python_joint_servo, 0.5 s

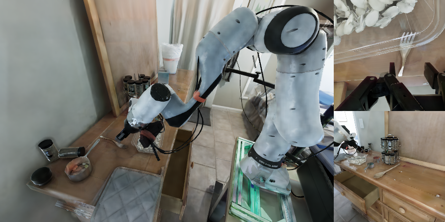R joints 8 20 15 -121 -69 163 81, 618 277 359, 56 3 -83, -6 100 -1, 47. Camera 238 599 817, 37 -75 -55, -88 -47 6
arm.servo_j([0.132, 0.355, 0.269, -2.109, -1.198, 2.853, 1.417])
arm.gripper.move(0.047)

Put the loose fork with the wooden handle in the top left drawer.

arm.servo_j([0.169, 0.490, 0.225, -1.993, -1.269, 2.847, 1.488])
arm.gripper.move(0.032)
